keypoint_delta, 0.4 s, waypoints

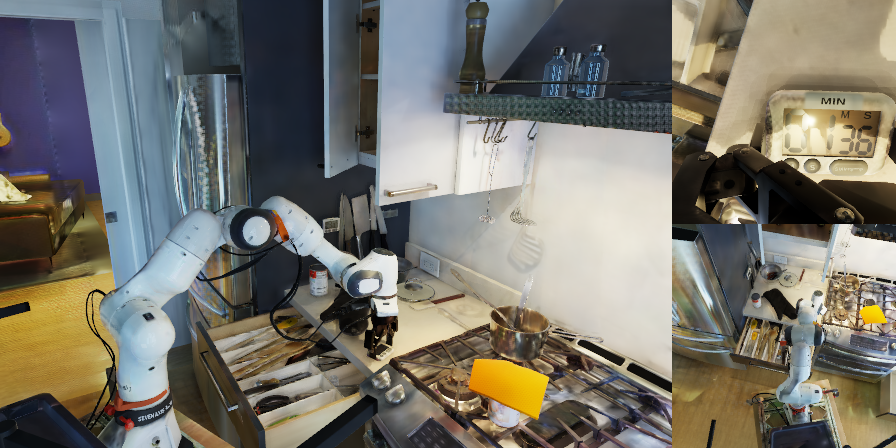R 144 835 1295, 0 100 0, 65 0 76, 88. Camera 842, 0 30 95, 100 0 0

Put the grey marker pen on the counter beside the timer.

R491464497497500497503500504
